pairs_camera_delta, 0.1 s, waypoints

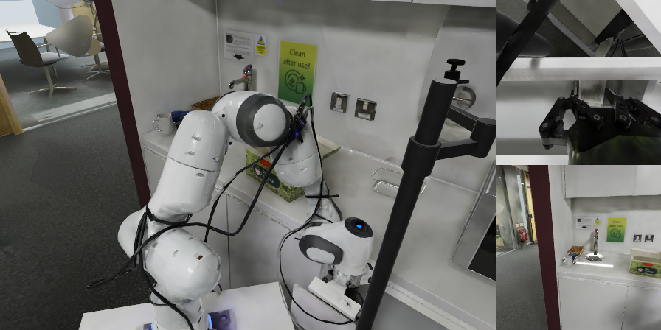R 268 443 955, -1 86 51, -74 -35 58, 67. Camera 717, 0 -85 -52

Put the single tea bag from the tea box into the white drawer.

position x=+2 y=-3 z=+0 rotation rx=+0.6 ry=-0.3 rz=-0.5 grip=-1
